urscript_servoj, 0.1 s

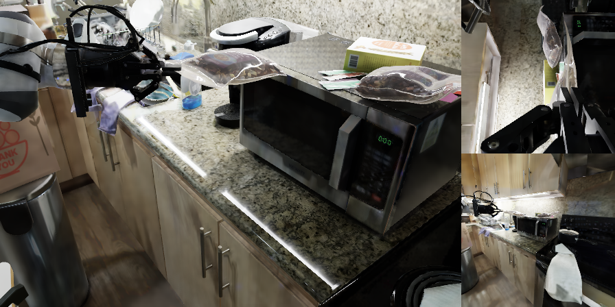R joints 36 -9 8 -137 -99 105 41, 544 202 346, 88 -48 -3, -3 0 -100, 6. Camera 308 -470 605, 39 75 -54, 88 -47 0
servoj([0.6273, -0.1513, 0.1426, -2.3896, -1.7351, 1.8257, 0.7136])
rq_move(237)

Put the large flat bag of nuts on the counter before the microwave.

servoj([0.6357, -0.0571, 0.1630, -2.4151, -1.7435, 1.7280, 0.8348])
rq_move(255)
